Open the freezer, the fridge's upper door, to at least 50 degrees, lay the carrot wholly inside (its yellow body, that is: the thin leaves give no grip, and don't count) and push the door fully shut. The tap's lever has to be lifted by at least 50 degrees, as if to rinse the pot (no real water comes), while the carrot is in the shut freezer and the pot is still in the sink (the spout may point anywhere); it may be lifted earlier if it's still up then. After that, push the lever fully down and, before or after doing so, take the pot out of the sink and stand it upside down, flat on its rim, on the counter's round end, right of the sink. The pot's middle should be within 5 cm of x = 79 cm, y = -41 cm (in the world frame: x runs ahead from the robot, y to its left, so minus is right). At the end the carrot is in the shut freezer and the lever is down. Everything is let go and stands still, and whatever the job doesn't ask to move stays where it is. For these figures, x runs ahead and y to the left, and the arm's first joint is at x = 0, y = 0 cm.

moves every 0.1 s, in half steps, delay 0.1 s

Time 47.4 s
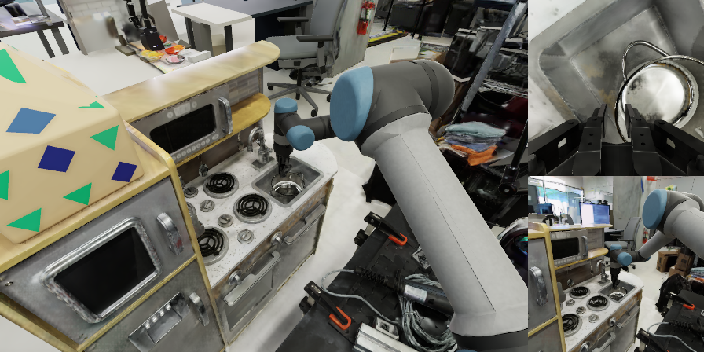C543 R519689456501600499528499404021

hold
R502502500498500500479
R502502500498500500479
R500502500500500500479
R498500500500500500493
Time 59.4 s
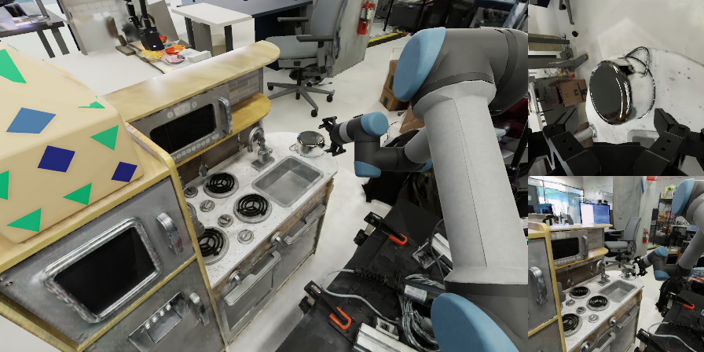C543 R558662478467566567530575441085

hold
hold
hold
hold
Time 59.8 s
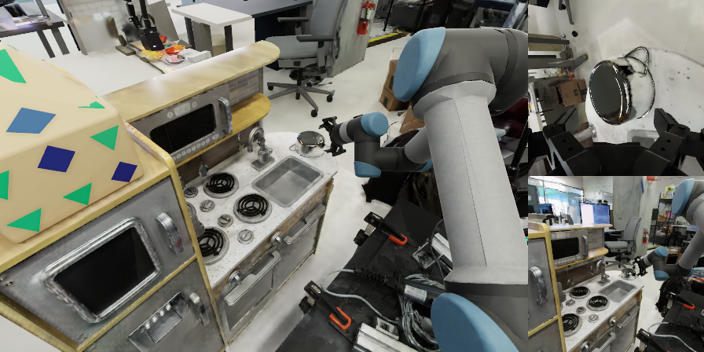C543 R558662478467567567530575440085

hold
hold
hold
hold
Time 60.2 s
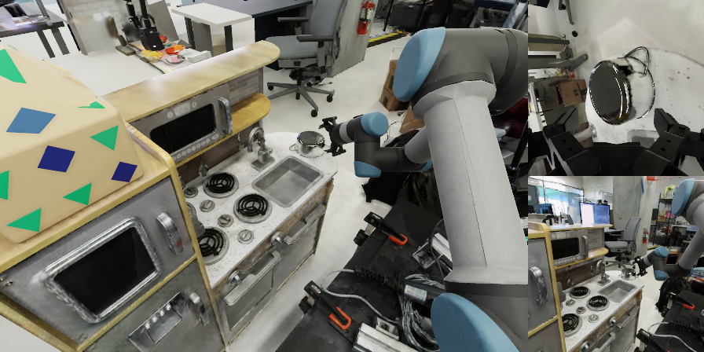C543 R558662478467567567530575440085

hold
hold
hold
hold
